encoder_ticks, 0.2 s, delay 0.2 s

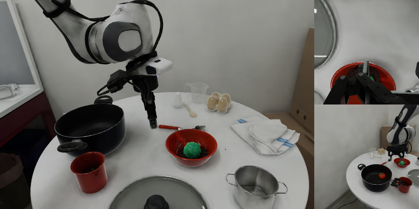R joints 13 36 -17 -113 8 149 45, 613 -59 124, 2 -8 -100, 79 61 -4, 73. Camera 148 -364 453, 77 47 -44, 49 -87 -7
2191,2460,1855,759,2139,3749,2555,73

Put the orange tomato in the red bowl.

2330,2417,1796,691,2107,3780,2741,74
